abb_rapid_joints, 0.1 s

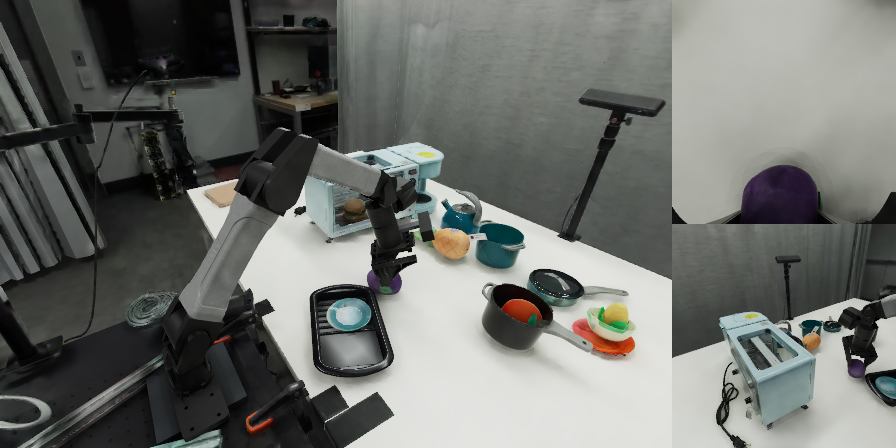R joints 7 131 102 -48 15 46, 458 40 42, 24 -23 -94, -65 -76 2, 58. Camera 15 -458 564, 46 74 -49, 84 -54 -3
MoveAbsJ [6.6,131.1,101.6,-47.9,14.8,45.7], vmax, fine, tool0;
g_MoveTo 57.9;

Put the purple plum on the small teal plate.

MoveAbsJ [6.7,130.8,102.1,-48.7,14.8,45.8], vmax, fine, tool0;
g_MoveTo 51.8;
